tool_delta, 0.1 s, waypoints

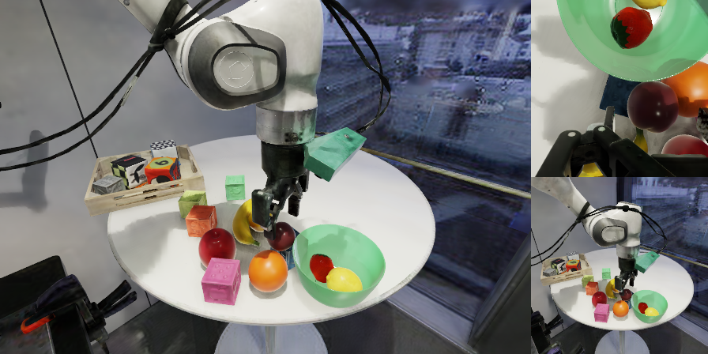R 29 297 358, 0 100 -1, -58 -1 -81, 78. Camera 400, 0 48 88, 100 1 0

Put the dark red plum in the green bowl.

R499499514500502501499
